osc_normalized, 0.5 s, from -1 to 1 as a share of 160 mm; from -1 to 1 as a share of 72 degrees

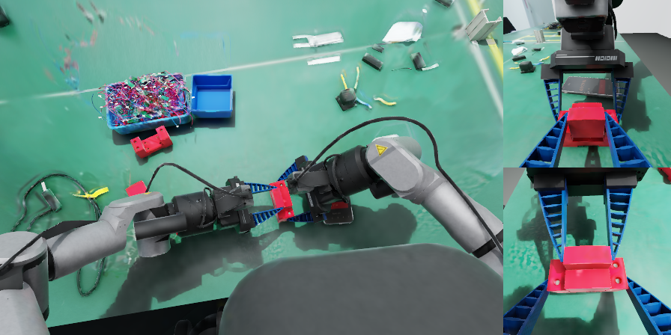R 312 -77 38, -10 68 -72, 99 15 1, 90. L 307 -44 73, 15 -96 -25, -99 -15 -1, 45. Camera 141 25 873, 30 -3 -95, -10 -99 0

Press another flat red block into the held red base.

[0.000, 0.000, 0.000, 0.000, 0.000, 0.000, 0.04, 0.000, 0.003, -0.069, 0.000, 0.000, 0.000, 1.00]
